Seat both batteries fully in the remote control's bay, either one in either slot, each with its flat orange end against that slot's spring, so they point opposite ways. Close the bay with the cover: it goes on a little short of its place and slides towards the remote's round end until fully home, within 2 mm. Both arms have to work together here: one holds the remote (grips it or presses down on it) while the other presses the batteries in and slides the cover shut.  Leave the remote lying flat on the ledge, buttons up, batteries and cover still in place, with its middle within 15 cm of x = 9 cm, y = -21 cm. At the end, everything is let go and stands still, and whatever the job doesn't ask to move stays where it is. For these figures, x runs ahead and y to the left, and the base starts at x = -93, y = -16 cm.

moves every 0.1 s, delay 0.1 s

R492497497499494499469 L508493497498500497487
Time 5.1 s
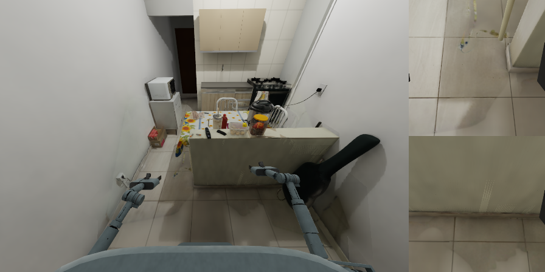C538 R604694395501567574600498500088e609653250 L402703380502566575600498498088e393656234 E500538

R483494495498489499468 L515480499497501494487
R469487489496478497484 L530466496494502490495
R455481484495468495500 L541456492491502487500
R450478482494464495500 L547450492491502485500
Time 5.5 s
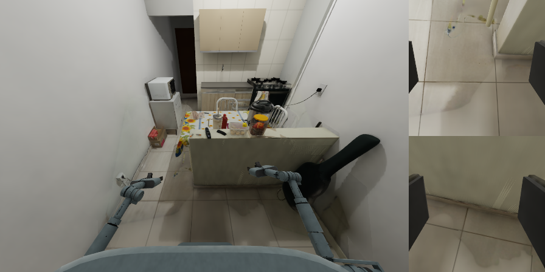C538 R590689389481572566594495533057e616651254 L414695375513575565599486498076e394656239 E500538

R448478481493462495500 L547451492491502484500
R448476482494462494500 L548449492490502484500
R447476482494462494500 L548449491490502485500
R446476482493462495500 L548449491491503484500
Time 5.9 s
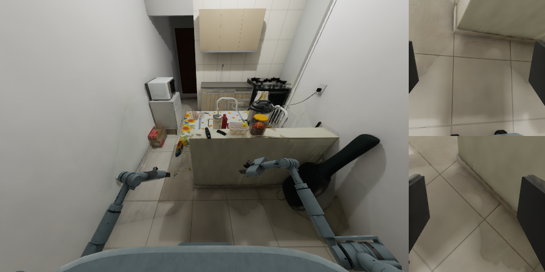C538 R567681379456581538559494581057e621644270 L434678368532581549593463500075e401655252 E500538

R446475482493462495500 L548450491490502484500
R445475482497461494500 L547451491490502485500
R447476482501462493500 L546452490490502485500e515488534
R445476482503462492500 L541455492491502486500e508488530
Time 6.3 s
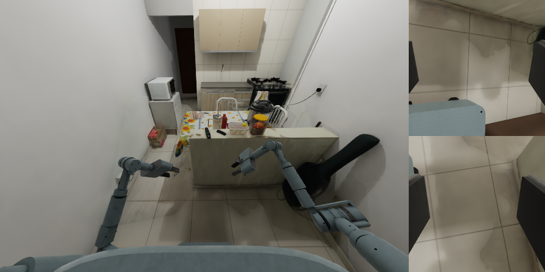C538 R545671370452587504503497600057e613633291 L456659361552579533582443507075e410651265 E500538

R444477482504462492500 L535461494493502488500
R445477481504461491500 L524472497496500491500
R446477481504462491500 L514481499498500495500e492496510
R445476481504462492500e437467524 L506488500e480498508
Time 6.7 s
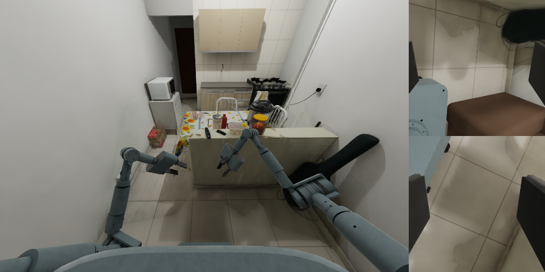C538 R522662361467593484446495584057e595621306 L467649358562574525574434512075e414648273 E500538

R448478482504463493500e434468516 L499494502
R453480483504469494500 L498496503
R461483487504475495500 L499495503
R474490490501484497500 L500495503e484499503
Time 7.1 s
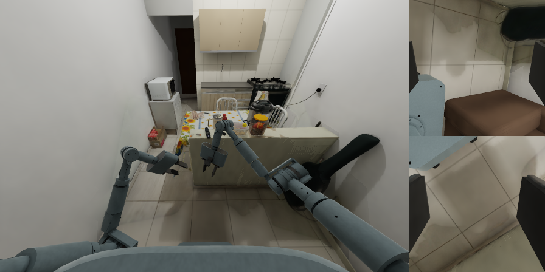C538 R504655355487597479413499549057e571610311 L467648358562575524575434511075e409647274 E500538

R481492493500491498500 L500497502e481500503
R492497498501496499500 L498500500
R495499498
hold
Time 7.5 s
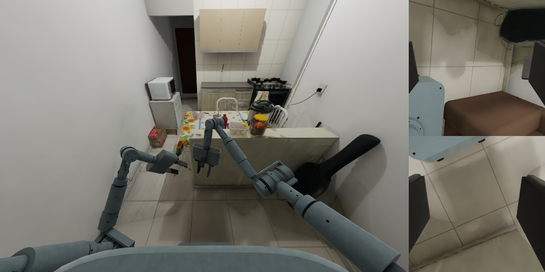C538 R499653352489597478409499541057e559608308 L467648358562574525574434511075e406647275 E500538

hold
hold
hold
hold
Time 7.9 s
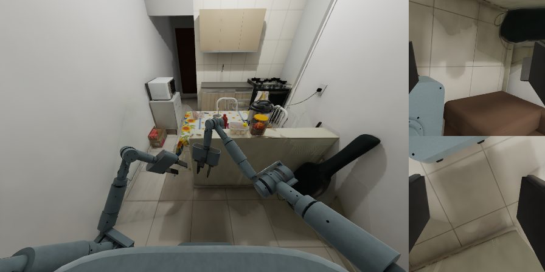C538 R499653352489597478409499541057e559608308 L467648358562574525574434511075e406647275 E500538

B505501500
B509502500
B514504500
B517505500
B518506500
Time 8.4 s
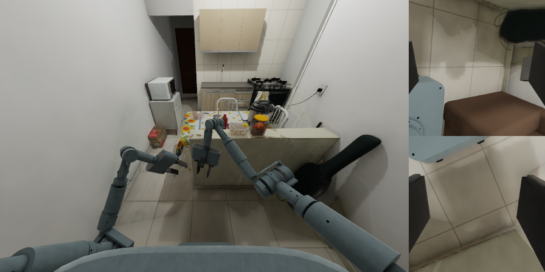C539 R496655345490597477408499539057e557611301 L464650351562574526574434512075e404650266 E500538

B519506500
B519506500
B519506500
B519506500
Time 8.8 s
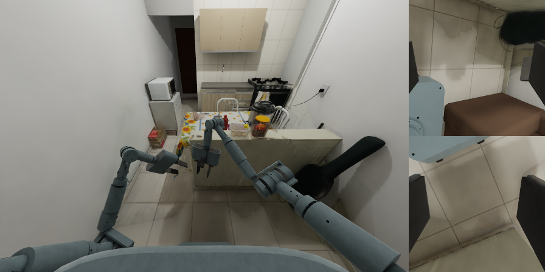C538 R500653353490597477408499539057e561609310 L468648359562574526574434512075e408648274 E500538

B518506500
B518505500
B518505500
B518505500
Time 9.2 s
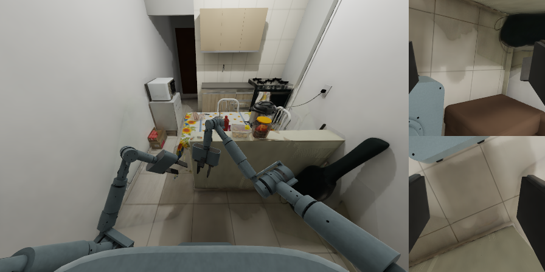C538 R499651353489597478409499540057e559606309 L467646359562574526574434511075e406645275 E500538

B519506500
B519506500
B519506500
B519506500
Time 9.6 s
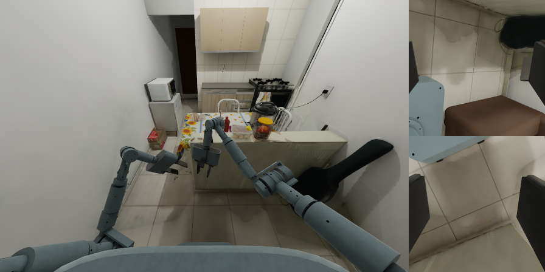C538 R498653354490597477408499539057e559609311 L466648360562574526574434512075e406648275 E500538

B518506500
B518506500
B518506500
B518506500
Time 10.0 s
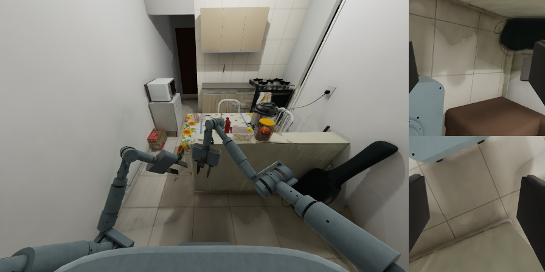C537 R499653352489597477408499540057e560608308 L467647357562574526574434512075e407647273 E500538

B519506500
B519506500
B519506500
B518506499
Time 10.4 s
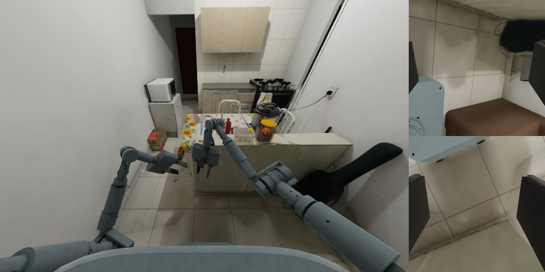C538 R500655355489597477409499540057e561611311 L469650361562574526574434511075e408650277 E500538

B518506499
B518506500
B518505500
B519505500
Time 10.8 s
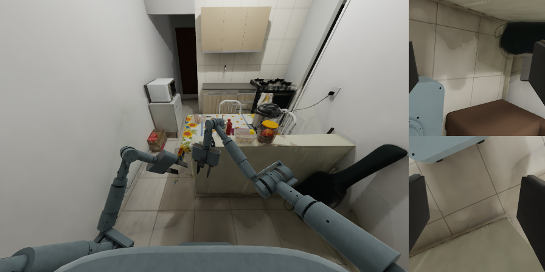C538 R497654350489597478409499541057e557610305 L465649356562574525574434511075e403649273 E500538

B519505500
B519506500
B519506500
B518506500
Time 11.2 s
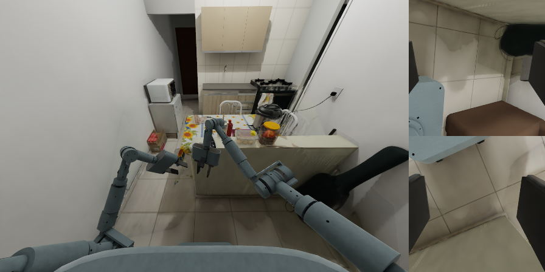C538 R497653353489597478409499541057e557608308 L465648359562574525574434511075e403648275 E500538

B518506500
B518506500
B518506500
B519506500
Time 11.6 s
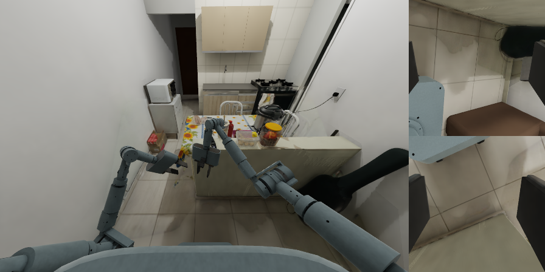C538 R495655350489597478409499541057e555611305 L463650357562574525574434511075e401650273 E500538

B519506500
B519506500
B519506500
B518506500
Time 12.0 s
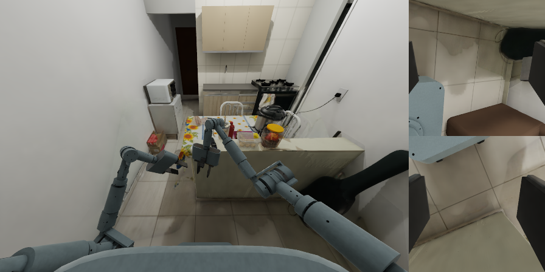C538 R496652353489597477408499540057e557608309 L464647359562574526574434512075e404647275 E500538

B518506500
B518506500
B518506500
B519506500
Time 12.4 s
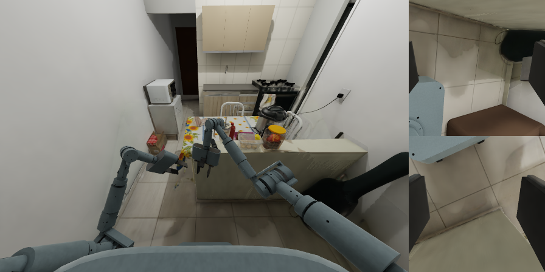C537 R494654353489597478409499541057e555609308 L462648359562574525574434511075e401648275 E500538

B519505500
B519505500
B519506500
B518506500
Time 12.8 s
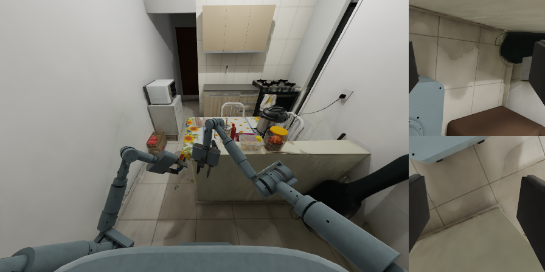C536 R494649356489597477408499540057e554604312 L462644362562574526574434512075e401643278 E500538

B518506500
B518506500
B518506500
B519506500
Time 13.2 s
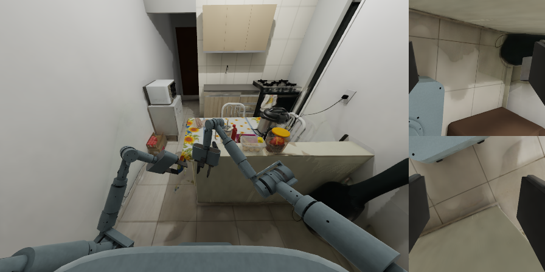C537 R496651354489597478409499541057e556607310 L464646360562574525574434511075e403646277 E500538

B519506500
B519506500
B518506500
B518506499
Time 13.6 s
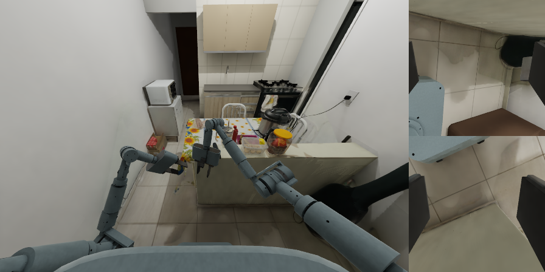C538 R498652352490597477408499540057e559607309 L466647358562574526574434512075e406646273 E500538

B518505499
B518505500
B519505500
B519506500
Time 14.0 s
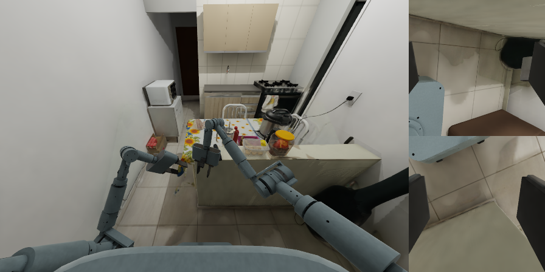C538 R497653352489597477408499540057e557608308 L465647358562574526574434512075e404647274 E500538

B519506500
B519506500
B518506500
B518506500
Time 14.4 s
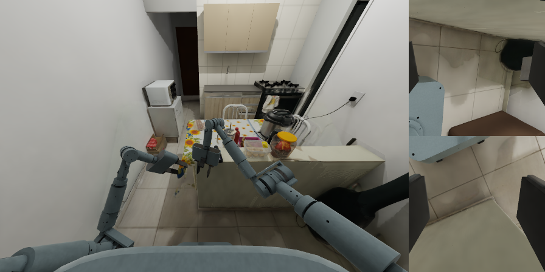C538 R496650354489597477408499540057e557606310 L464645360562574526574434512075e404645276 E500538

B518506500
B518506500
B519506500
B519506500
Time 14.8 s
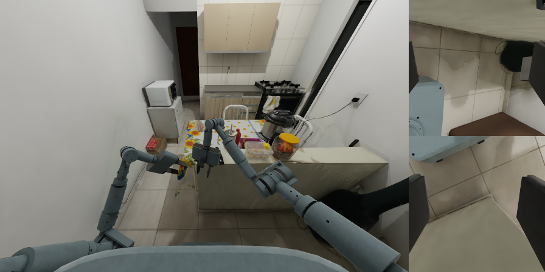C538 R496651352489597478409499541057e557607307 L465646358562574525574434511075e404646274 E500538

B519506500
B518506500
B518506500
B518506500
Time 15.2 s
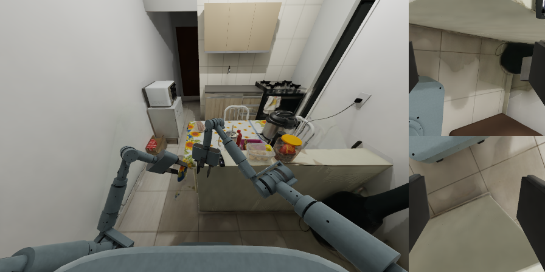C538 R492653352489597477408499540057e553608308 L461648358562574526574434512075e400648274 E500538

B518506500
B519506500
B519505500
B519505500
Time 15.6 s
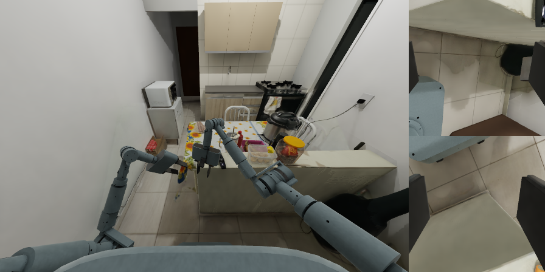C538 R500647353489597477409499540057e561602308 L468642359562574526574434511075e407641275 E500538

B519505500
B518506500
B518506500
B518506500
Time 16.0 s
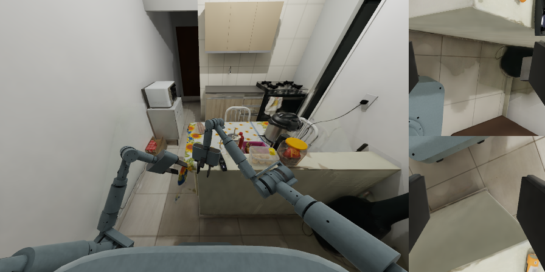C538 R496653352489597478409499541057e557609308 L464648358562574525574434511075e403648274 E500538

B518506500
B519506500
B519506499
B519506499
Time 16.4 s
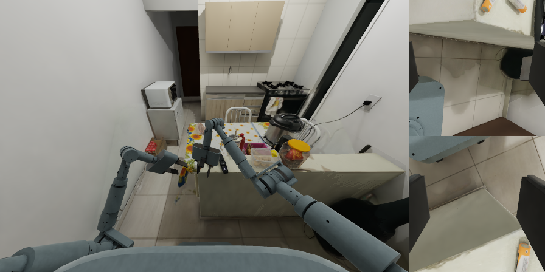C538 R495653354489597477408499540057e556608310 L463647360562574526574434512075e403647275 E500538

B518506500
B518506500
B518506500
B518506500
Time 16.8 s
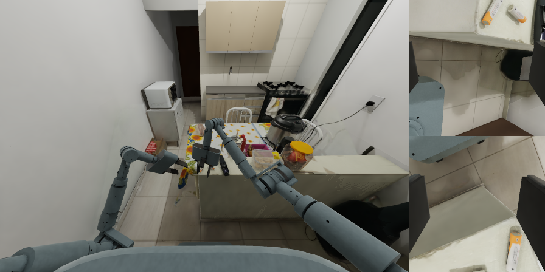C537 R496651354489597477408499540057e557607310 L464646360562574526574434512075e404646275 E500538

B519506500
B519506500
B519506500
B519505500
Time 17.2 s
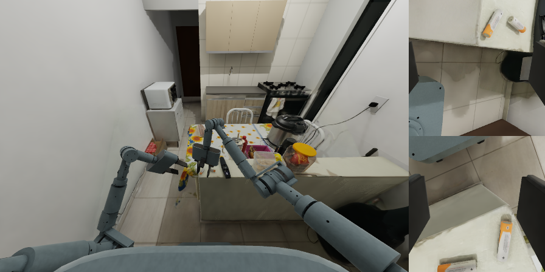C537 R496656353489597478409499541057e557611308 L464651359562574525574434511075e403650275 E500538

B518505500
B518505500
B518506500
B518506499
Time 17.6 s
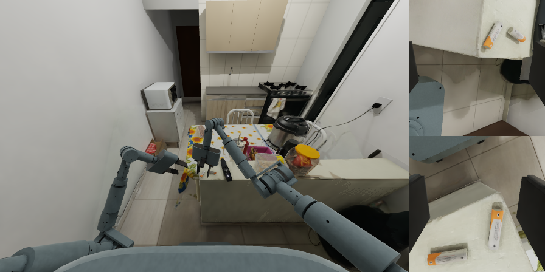C538 R500653357489597477408499540057e561609313 L469648363562574526574434512075e408648278 E500538

B519506499
B519506500
B519506500
B519506500
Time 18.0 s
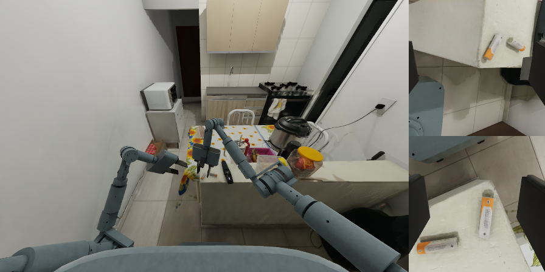C538 R498654352489597477408499540057e558610308 L466649358562574526574434512075e405649274 E500538

B518506500
B513505500
B509503500
hold
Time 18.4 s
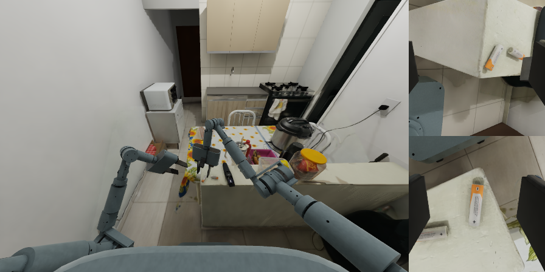C538 R500656351489597477408499540057e561611307 L468651357562574526574434512075e408650272 E500538

hold
hold
hold
hold
R501507503500501500478
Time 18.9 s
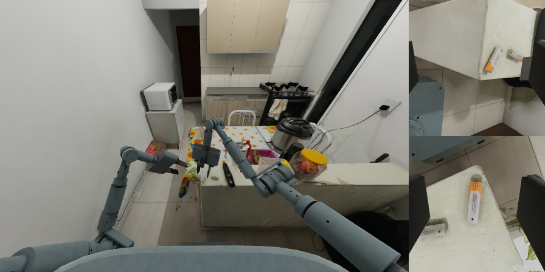C538 R500656351489597477408499540057e561612307 L468651356562574526574434512075e408650272 E500538

R502514505501503499478
R504525507502506499492
R505534509502507499500
R505532505501504499500
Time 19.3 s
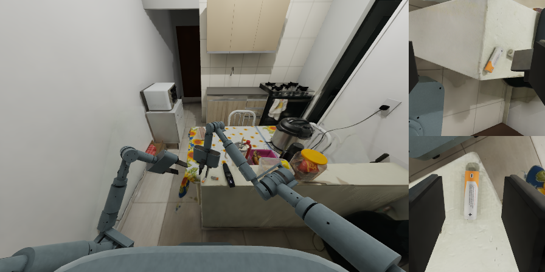C538 R501665354489598481412499547036e562615305 L468651356562574526574434512075e408650272 E500538

R503526502
R501519500
R501513499
R500507500
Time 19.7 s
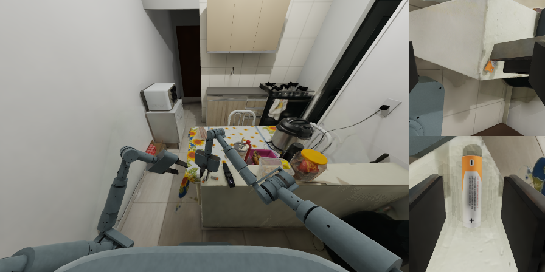C538 R501673355489598482412499548036e563618304 L468651356562574526574434512075e408650272 E500538

R500502500e495501497
hold
hold
hold
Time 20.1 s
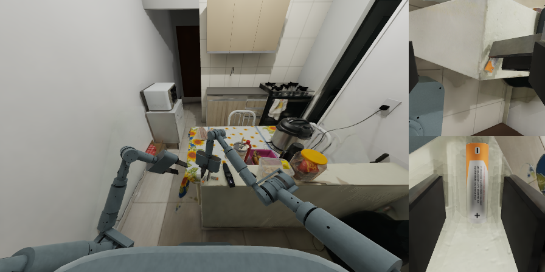C538 R503675356490598482413500549036e563618303 L468651356562574526574434512075e408650272 E500538

hold
hold
hold
R499502498
R498504497
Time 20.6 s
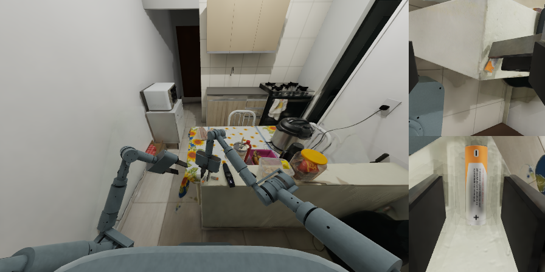C538 R503675355489598482412499548036e563618303 L468651356562574526574434512075e408650272 E500538

R498504496
R498503496
R499502498500501500472 Le492500501
R500501500500501500472 Le492500501
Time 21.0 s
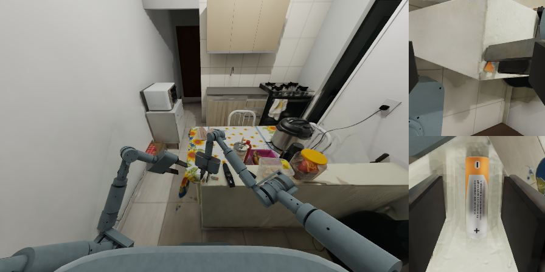C538 R502676354489598481412499548019e563620302 L468651356562574526574434512075e407650272 E500538

R500501500500500500488
R500501500500500500494
R500500500500500500494
R500500500500500500494
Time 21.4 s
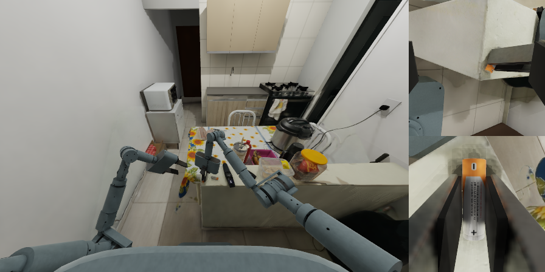C538 R502676354489598482413499549013e563620302 L468651356562574526574434512075e406650272 E500538

R500489500
R500478500
R503469500500506499490
R506465500500511499490
R507477500502526498490
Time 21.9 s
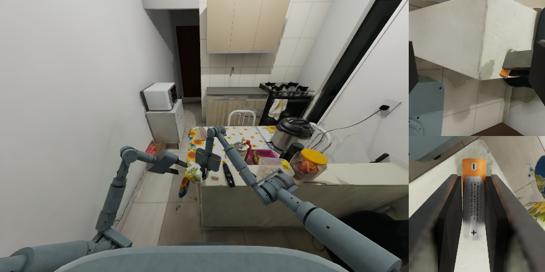C538 R502664353489598482417501555013e562619302 L468651356562574526574434512075e405650272 E500538

R507490499502540496490
R509497497502542496490 Le493500501
R510497497502542496490 Le493500501
R511499496502543496490 L510502504500501500460
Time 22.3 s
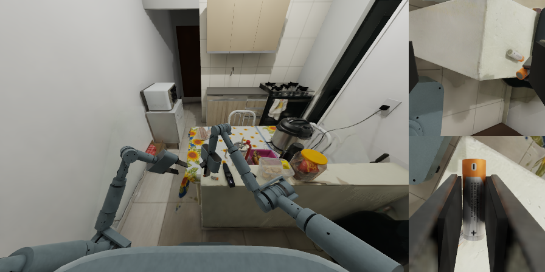C538 R506661353487599492459502591013e562623298 L468651357562574526574434512075e405650273 E500538

R511498497502543496490 L522503508499501500460
R510498496500542496490 L538505512498502500460
R510498496499542496490e497504494 L550507516497503500465
R510498496498542496490e499501498 L554507517497503500479e515484526
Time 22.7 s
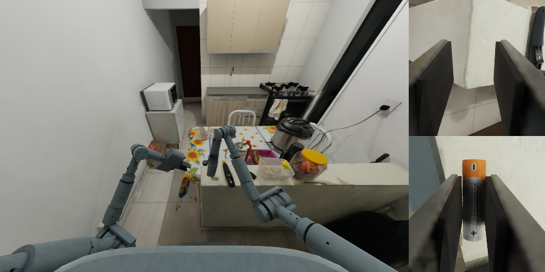C538 R511660352492600500525502597013e559628292 L480653361562575523574434511018e410648277 E500538

R512498497497542496490 L554507518497503500500e511482528
R511497497496543497490 L552508518497503501500
R510497496496543497490 L553507518497503501500
R511498497497541497490e499498501 L553507517497503500500e515474530
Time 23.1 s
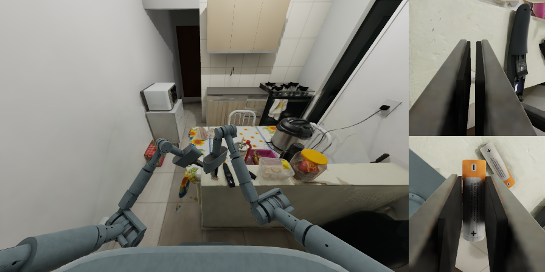C538 R517659351498600499580502561013e557628290 L502656368563576517575435511003e418640288 E500538

R512499498497541497490e503499504 L554507517497503500500e512470532
R528500502498526498490 L550508518497503501500
R539501503499511500490 L552507519497502501500
R546505505500505500490 L549511517498502501500e523461527
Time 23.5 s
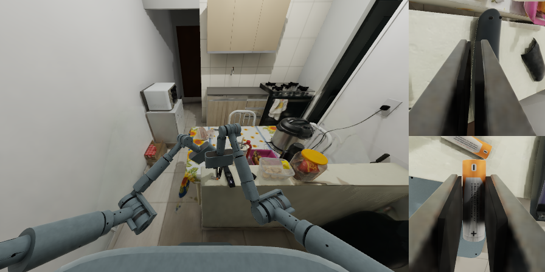C538 R527658351500600495599501516013e561629291 L528660377563577510576436512003e429626301 E500538

R547507506e538512507 L544514516e519460525
R530510504e530509505 L525514514
R515513503 L514510508
R505509500 L506506504e500488508
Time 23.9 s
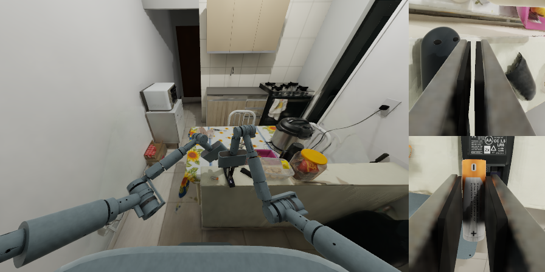C538 R541662353500600495599501514013e571633292 L541666382563577509577437510003e436615307 E500538

R501503499 L500502502e494493507
L496502502
L497502502
L498501502
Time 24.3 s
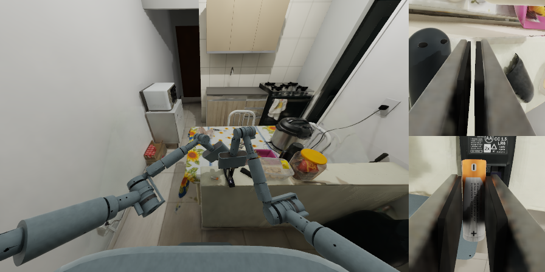C538 R541663352500600495599501514013e571634291 L543665382563577509576436510003e436613309 E500538

L498501502
hold
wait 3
L498506501
L495512501
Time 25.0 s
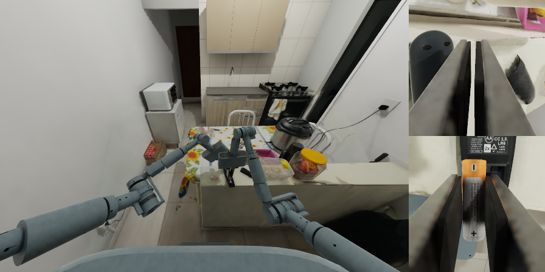C538 R541663352500600495599501514013e571634291 L542666383563577509576436510003e436613309 E500538

L495514501
L497513500e489495507
L498511500e488493509
L495512501
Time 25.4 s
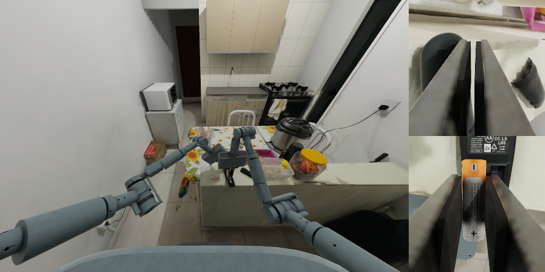C538 R541663352500600495599501514013e571634291 L541672383563577509576436511003e433613310 E500538

L496508500
L496507500
L497505500e494496505
L498503500e495495505
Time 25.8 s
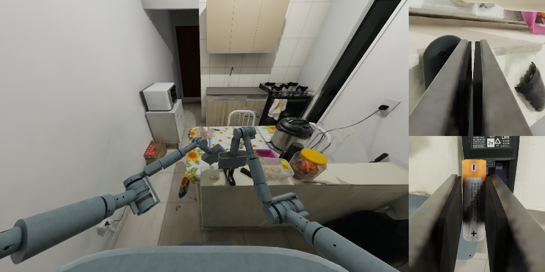C538 R541663352500600495599501514013e571634291 L541672383564576510575435511002e432613310 E500538

L497503500
L499502500
L498502500
L498503500
L498503500
L498503500
R503504497495498499490 L499502500
R505509493490497498490 L499502500
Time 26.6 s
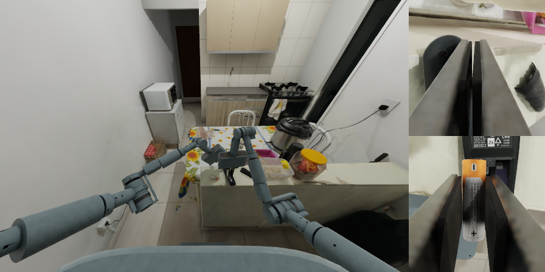C538 R541664352500600492599501516013e571633292 L541672383564576510575435511001e430612311 E500538

R505509493490497498490 L498503500
R505509494491497498490 L498503499
R503508497495499499490 L499502500
R501506499 L499503500
